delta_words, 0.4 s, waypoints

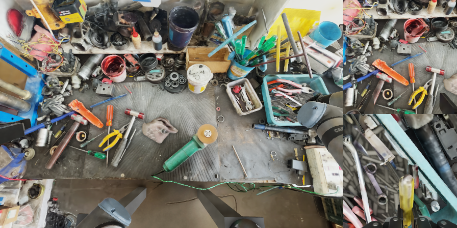R 551 703 221, -9 98 16, -64 7 -77, 14. L -371 367 88, 2 87 49, 100 -1 -2, 88. Camera 795, -1 96 28, 100 1 0

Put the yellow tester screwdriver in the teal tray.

R right 72 down 2 near 30 tipaway 3 ccw 16 tipright 1 close 14
